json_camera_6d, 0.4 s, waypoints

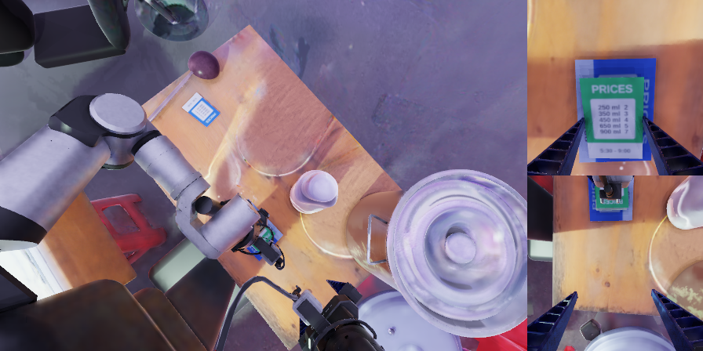R 124 293 547, -20 -5 98, 68 -72 10, 96. L -28 173 706, 19 30 94, -69 72 -9, 74. Camera 761, 1 -13 -99
{"right": {"position": [0.124, 0.293, 0.547], "rotation": [-0.703, -0.689, -0.179, 0.683, -0.723, 0.100], "gripper": 0.096}, "left": {"position": [-0.028, 0.173, 0.706], "rotation": [0.704, 0.624, -0.339, -0.685, 0.723, -0.092], "gripper": 0.074}}

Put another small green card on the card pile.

{"right": {"position": [0.124, 0.293, 0.547], "rotation": [-0.703, -0.688, -0.179, 0.683, -0.724, 0.099], "gripper": 0.096}, "left": {"position": [-0.029, 0.176, 0.725], "rotation": [0.704, 0.623, -0.340, -0.685, 0.722, -0.095], "gripper": 0.071}}
